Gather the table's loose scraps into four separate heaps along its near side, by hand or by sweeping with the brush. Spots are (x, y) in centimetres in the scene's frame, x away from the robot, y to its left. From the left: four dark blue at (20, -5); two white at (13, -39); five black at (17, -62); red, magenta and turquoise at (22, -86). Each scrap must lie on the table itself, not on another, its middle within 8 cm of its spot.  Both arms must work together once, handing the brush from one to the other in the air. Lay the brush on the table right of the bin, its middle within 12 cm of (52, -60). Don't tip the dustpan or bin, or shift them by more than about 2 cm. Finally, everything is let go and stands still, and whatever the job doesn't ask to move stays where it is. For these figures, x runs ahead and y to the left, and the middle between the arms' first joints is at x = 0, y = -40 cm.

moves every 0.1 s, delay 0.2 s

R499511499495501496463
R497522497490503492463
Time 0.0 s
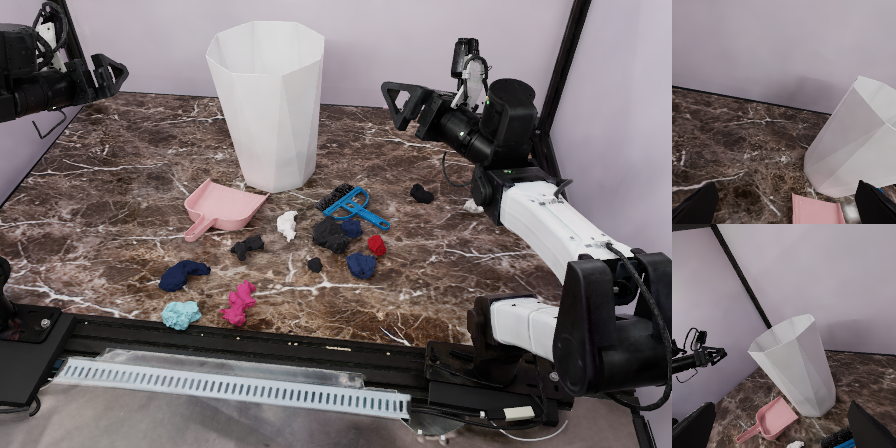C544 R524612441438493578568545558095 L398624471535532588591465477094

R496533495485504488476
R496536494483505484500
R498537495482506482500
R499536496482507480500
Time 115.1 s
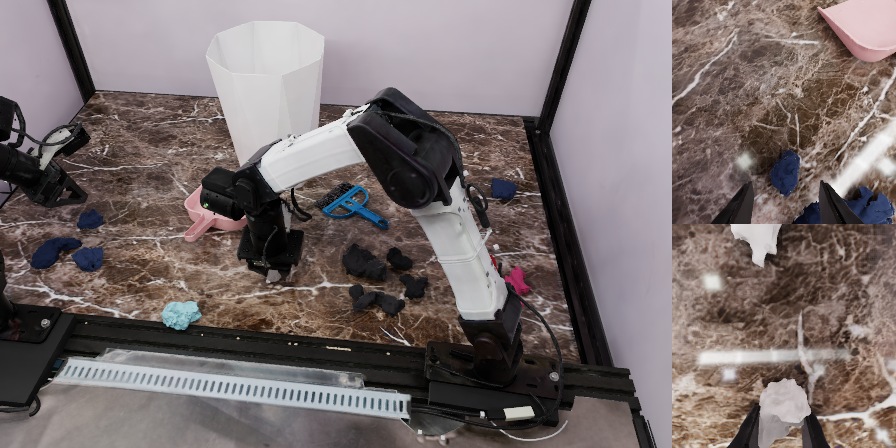C544 R473692415503599515599499485026 L378673451544580541569499427044

R498501499
R499501499
hold
hold
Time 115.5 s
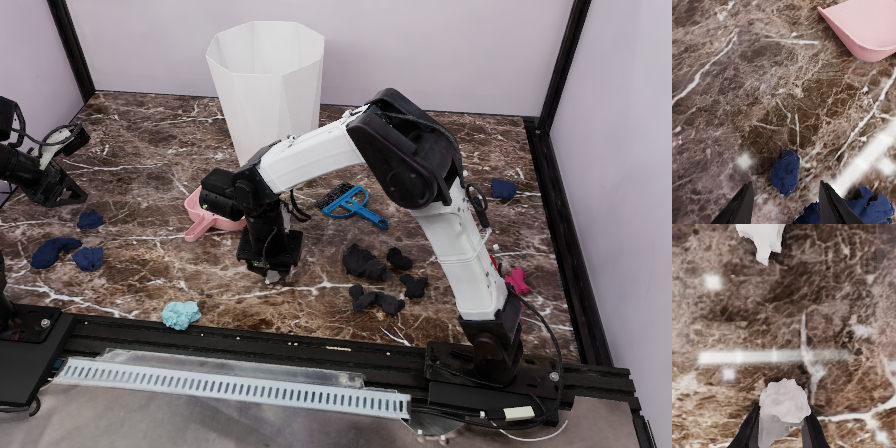C544 R473692415503599515599499486026 L378673451544580541569499427044

hold
hold
R500499500500500500540
R500499500500500500540
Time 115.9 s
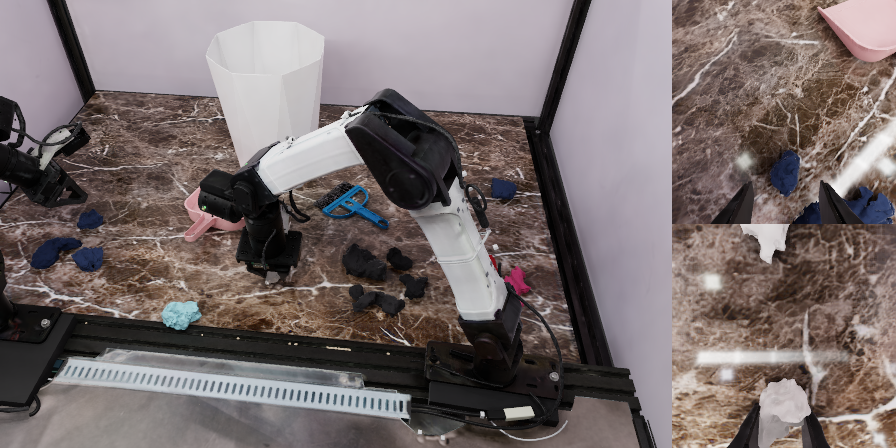C544 R472692415503599516599499487026 L378673451544580541569499427044

R496479497501495501540
R492460495502489501520
R483452489504482502514
R474446485505478504505
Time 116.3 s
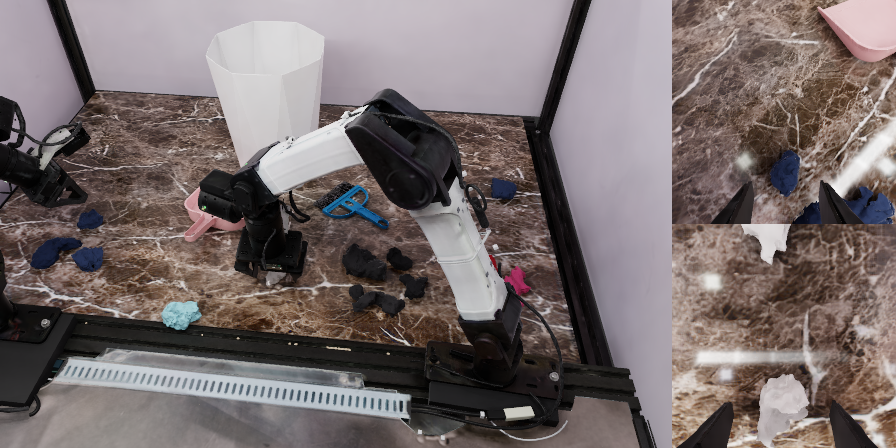C544 R473692415504599516599498489073 L378673451544580541569499427044

R469451481506476505500
R468460479506475504500
R467469478506475503500
R466474478506475503500
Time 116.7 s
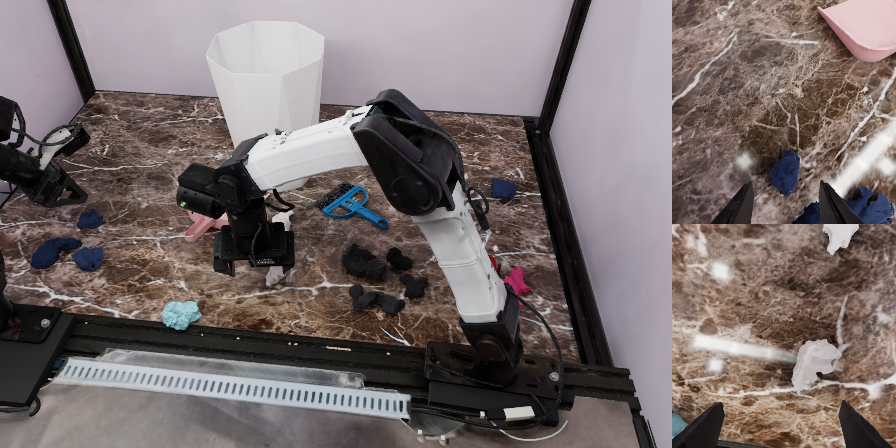C544 R465683409499598520599499510082 L378673451544580541569499427044

R464480478506475503500
R463488478506475503500
R465495480506476502500
R468497483505479502500
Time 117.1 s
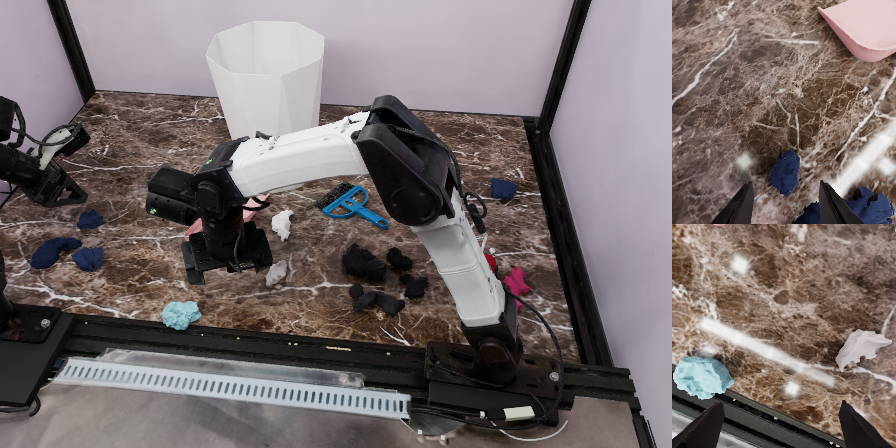C544 R454677401490597523594501535082 L378673451544580541569499427044

R469494487505482503500
R475491494504488504500
R477490496503490505500
R480491496503491505500
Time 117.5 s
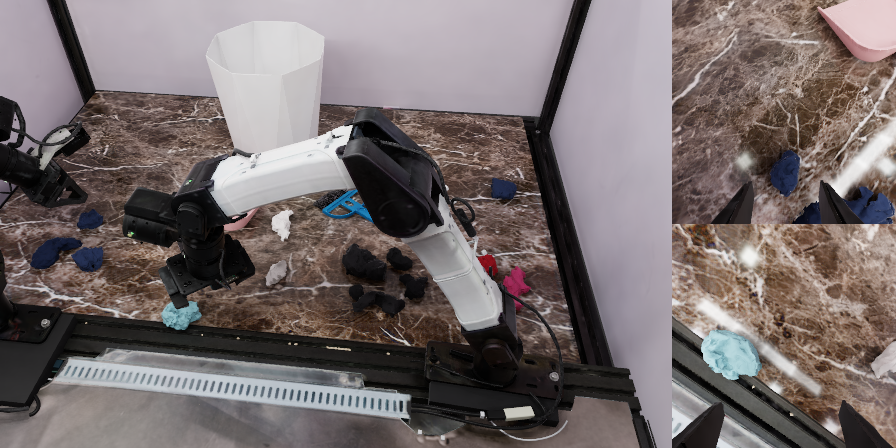C544 R448678395487596524584498554082 L378673451544580541569499427044

R479491496503492505500
R479491495502493505500
R479491495502493505500
R480491496502494505500
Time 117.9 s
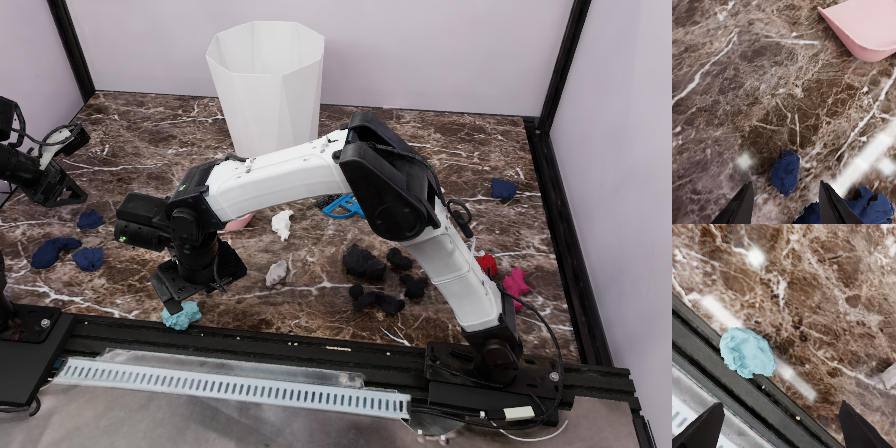C544 R445678393485596525579497561082 L378673451544580541569499427044

R481491496502494505500
R482491496502495505500
R484491498501496505500
R486491500501498505500
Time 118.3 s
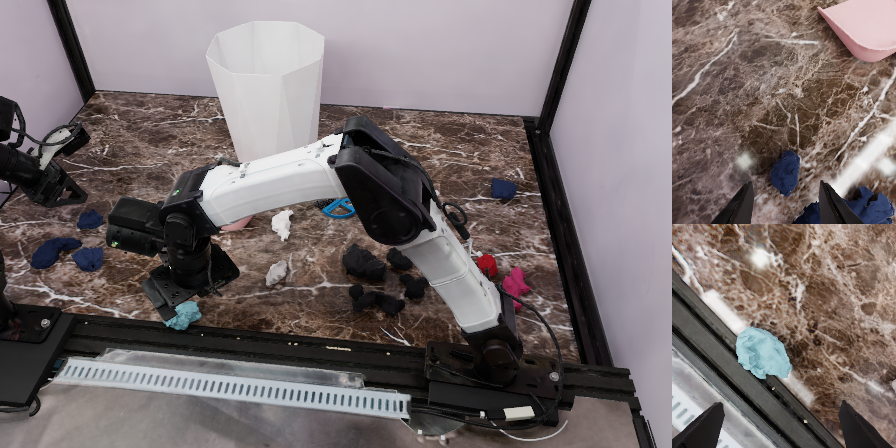C544 R442678391483595525575496566082 L378673451544580541569499427044

R487491501500499505500
R488491502500500505500
R488491502500500505500
R489491502500500505500
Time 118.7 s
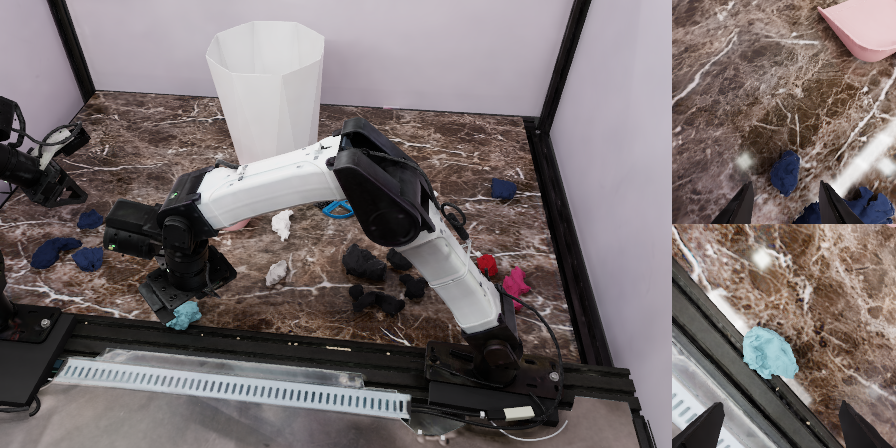C544 R441678391482595525574496568082 L378673451544580541569499427044

R490492501500500504500
R494495501
R497497500
hold
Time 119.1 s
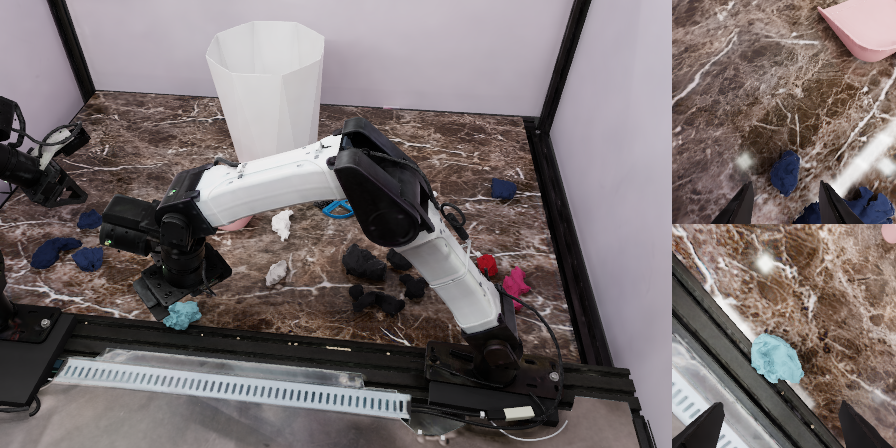C544 R438677391479594526574498568082 L378673451544580541569499427044

hold
hold
R496510503496495495500
R490519507492490491500
R490528508489486488500
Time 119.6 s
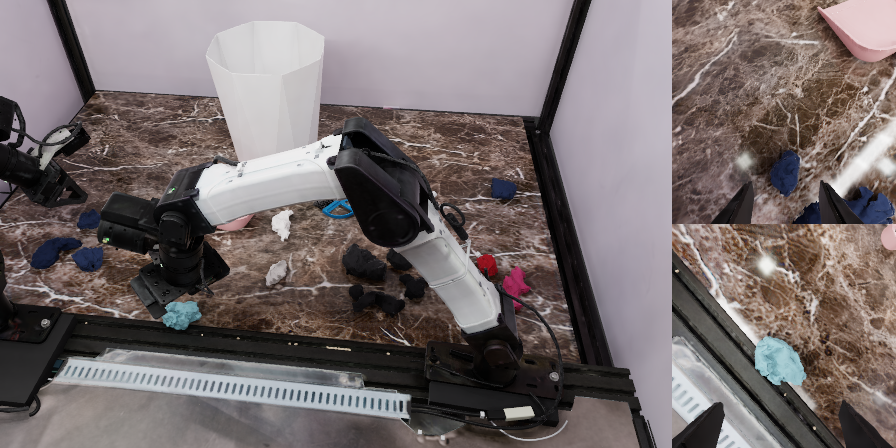C544 R437676391478594526573499568082 L378673451544580541569499427044

R500533507488486485500
R510529505489487485500
R512521499492491489500
R510515496494494493500
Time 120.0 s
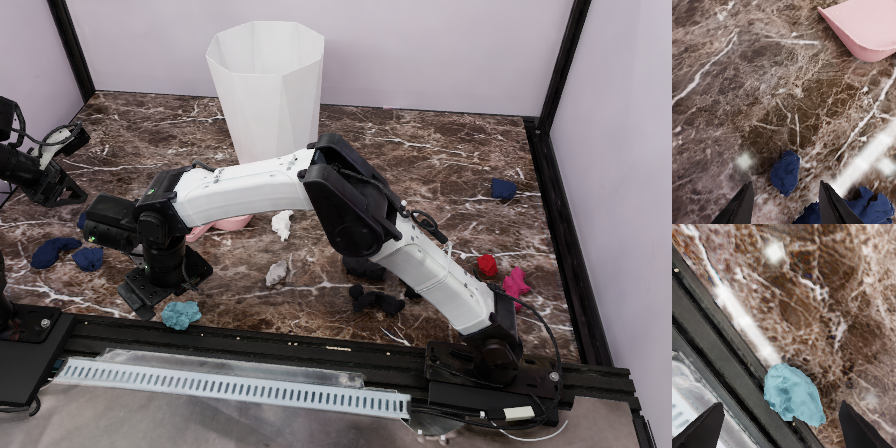C544 R431684394482597517566499576082 L378673451544580541569499427044

R510512496496497496500
R509512497497498497500
R509515498497499496500
R509516499497500497500
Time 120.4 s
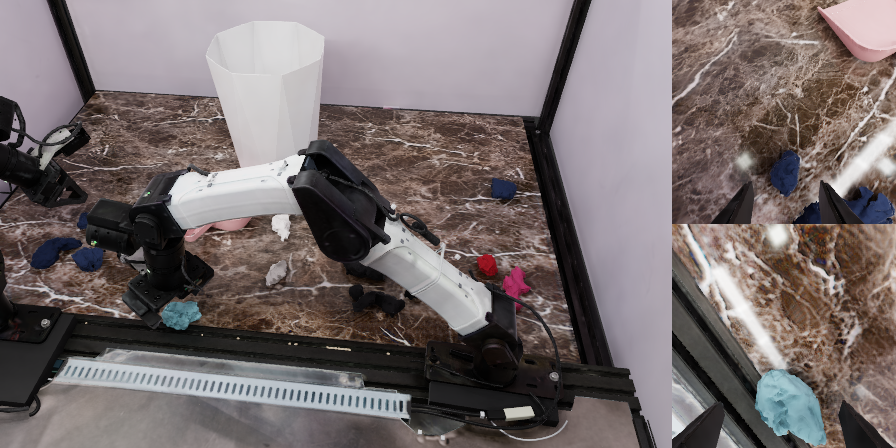C544 R432688393486598512561499579082 L378673451544580541569499427044

R508517499498500497500
R508516499498500497500
R508514500498500497500
R507511500498500497500
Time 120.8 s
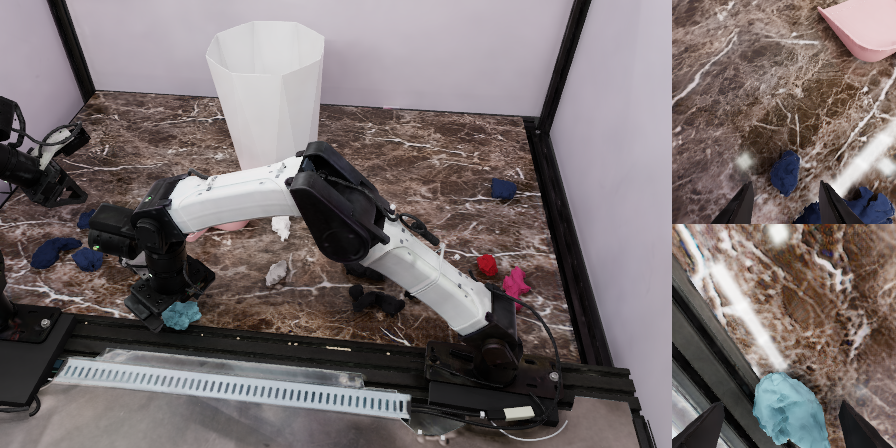C544 R432690393487598511560499580082 L378673451544580541569499427044

R508510500498500497500
R509509500498500497500
R508509500498500497500
R508507500498501498500
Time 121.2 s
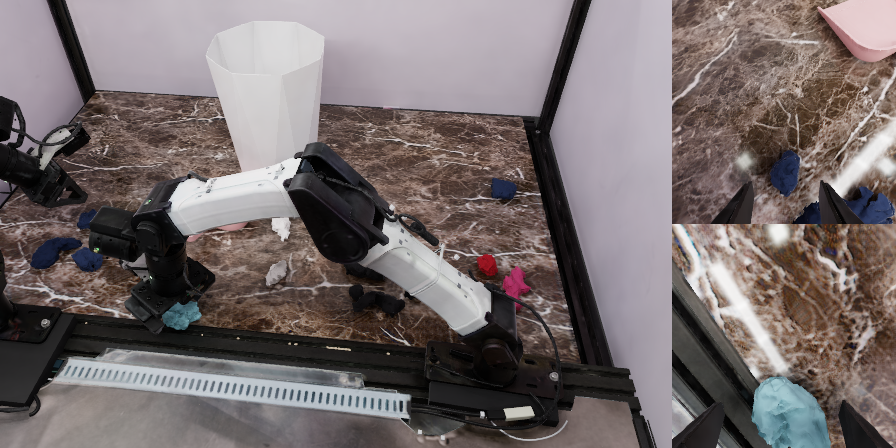C544 R432691393487598511560499580082 L378673451544580541569499427044

R505504501
R503502501
R502500501
R502500501
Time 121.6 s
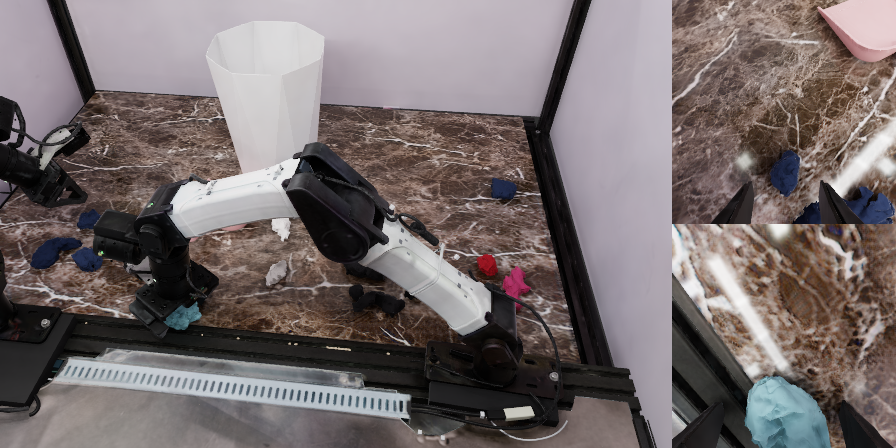C544 R433693393488599509560500580082 L378673451544580541569499427044

R502500501
R502500501501500499460
R502500501501500499460
R504500502501501499460
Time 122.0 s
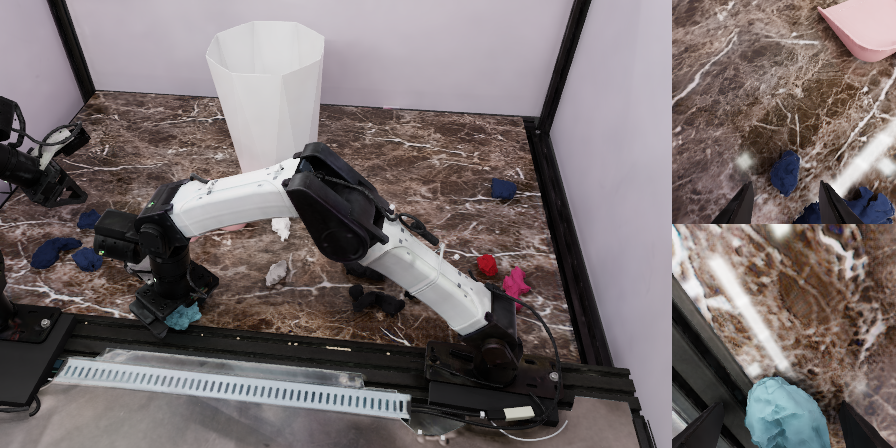C544 R433693393488599509560501580076 L378673451544580541569499427044

R504500502502501498460
R505500502502500498460
R505500502502501498460
R505500502502501498460
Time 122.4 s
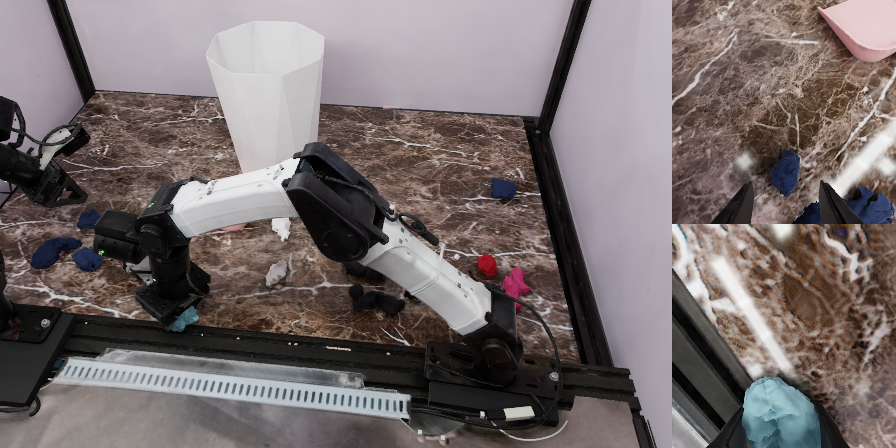C544 R433693392487599508560501580044 L378673451544580541569499427044

R505500502
R505500502
R505500502
R506485502502501498504 L508500500500499500527
R508470503 L516500499500498500527
R509457503 L522500499499497500518
R518448506 L523500499499496500500
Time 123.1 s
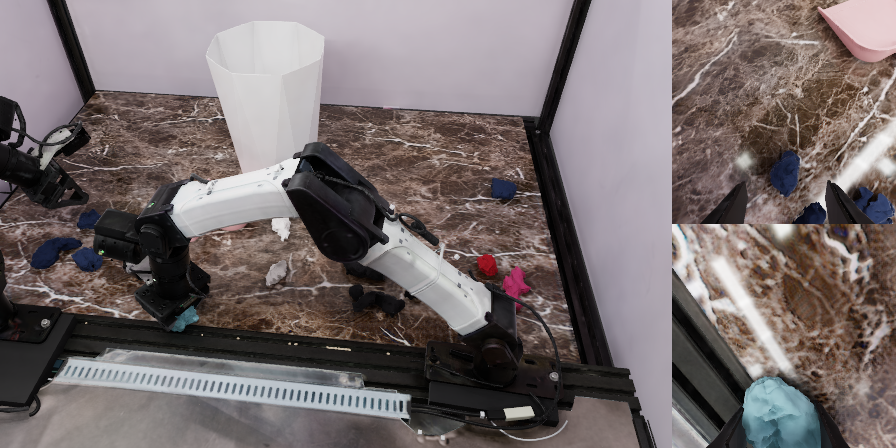C544 R433693392487599508560501580044 L379673451544580540568499427062

R523441508 L521501499499493501500
R528439510501500504500 L520501500500492501500
R536446512501500504500 L520502500500492501500
R538458512501499504500 L519502501500491501500
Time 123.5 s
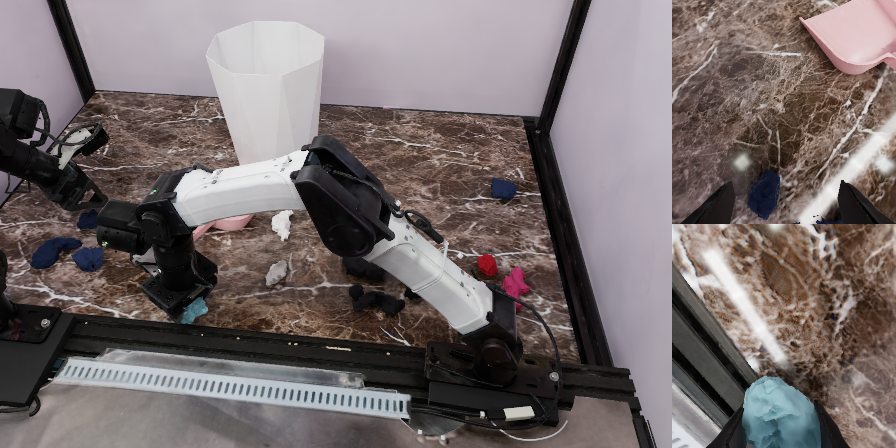C544 R439687393492599508561498580044 L388673450545581539567498426071

R540470511501499503500 L518502501500491501500
R538476511501498504500 L518503502500491501500
R534478512502498506500 L519503503500491501500
R532478512502498507500 L519503504500491501500
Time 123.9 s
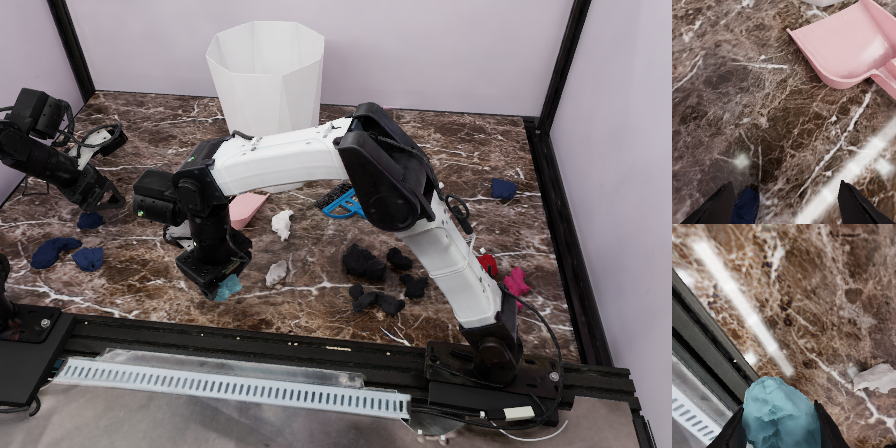C544 R454678397495600508562497579044 L396673449543581540569499428071

R531479512502498508500 L520501505500491500500
R530480513502498508500 L521497507501491500500
R530483512502497508500 L522494509502491499500
R531484512501497508500 L524492510503491499500
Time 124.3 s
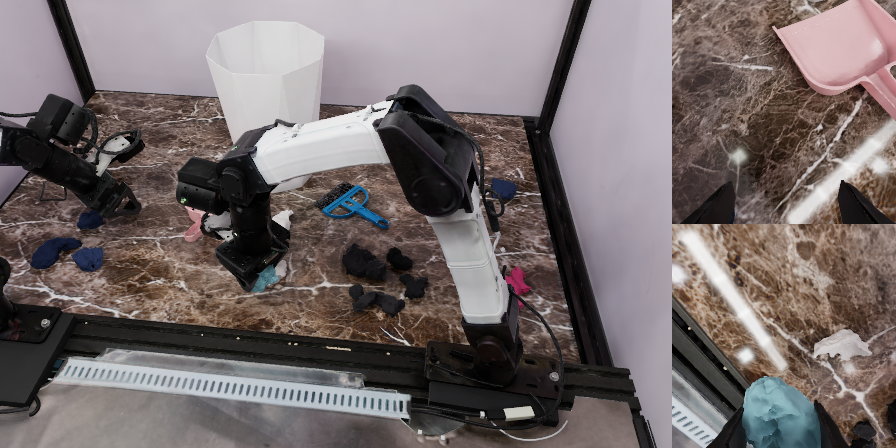C544 R468677401496600508562496578044 L402676447540583538571498430071

R531485512501497508500 L524492510503491499500
R531485511501497507500 L523493509503491499500
R531485511501497507500 L524493509503491499500
R532486511501497506500 L524493509503492499500
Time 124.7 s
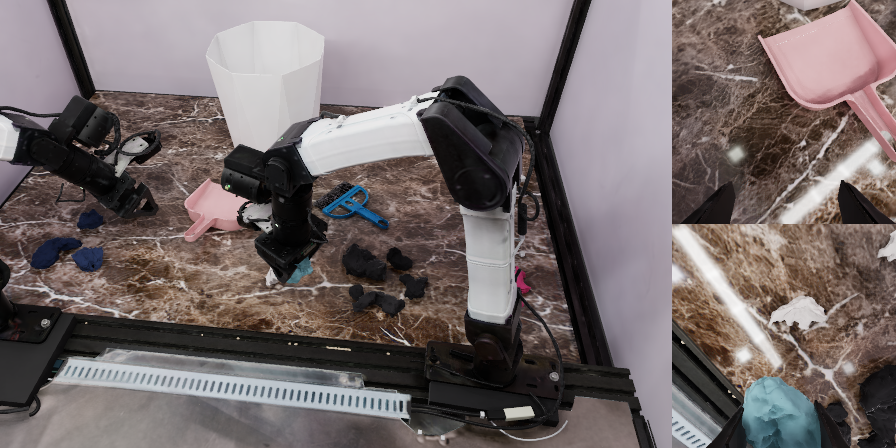C544 R482676404495599509562497578044 L410676447538584539573498432071

R532488510501497506500 L524493509503492499500
R533489511501496506500 L525493509503492499500
R533489510501496506500 L525493508503492499500
R533489511501496505500 L525493508503492499500
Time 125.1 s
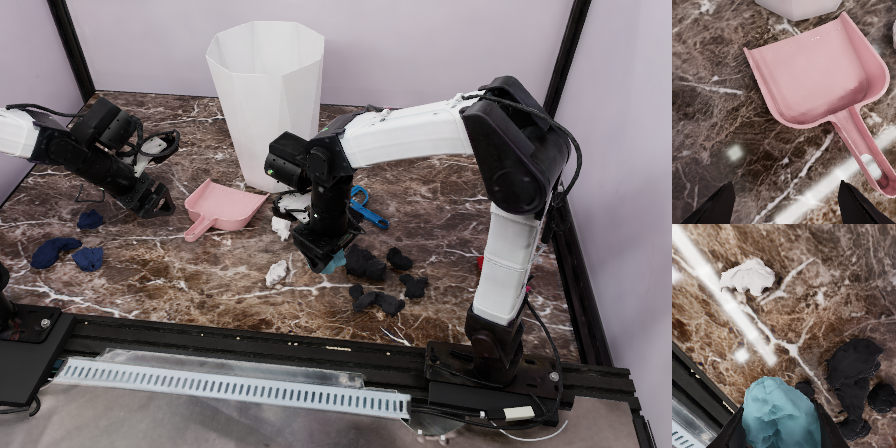C544 R496675408494599509563497577044 L418676447536585539575499434071

R533489511501495505500 L524493508503492499500
R534491510501495505500 L524493508503492499500
R535492508500495504500 L524494507503492499500
R536492508500494504500 L524495506503492499500
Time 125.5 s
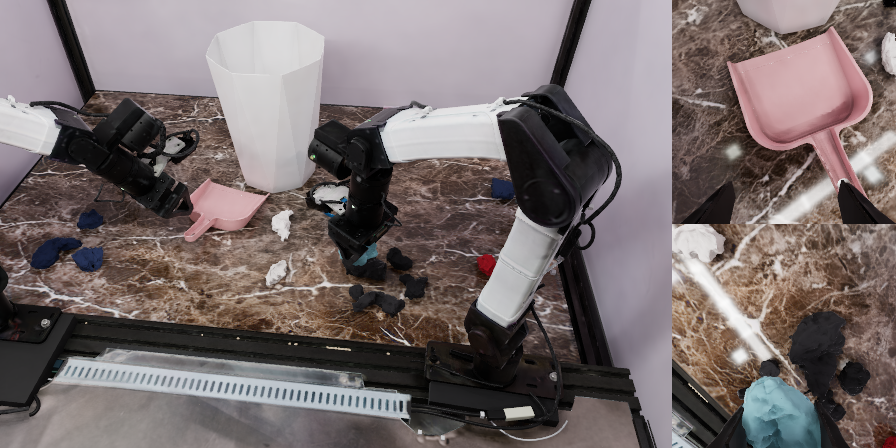C544 R509674412492599510564497577044 L426676447534585540577499437071

R536492508500494503500 L524495506502492500500
R537493506500494503500 L523495506502493500500
R538494505499493503500 L523495506502493500500
R538494505499493503500 L520497503502493501500
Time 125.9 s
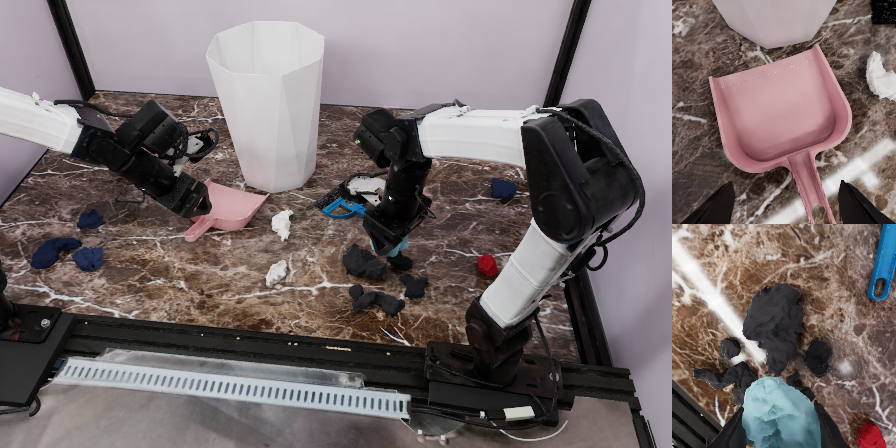C544 R523673417491599511565497576044 L434676447533584542580499439071

R536493505499493503500 L519499502501493502500
R536494505499492503500 L519499502501493503500
R535494505500492503500 L519499502501493503500
R535494505500492503500 L518499502501493503500
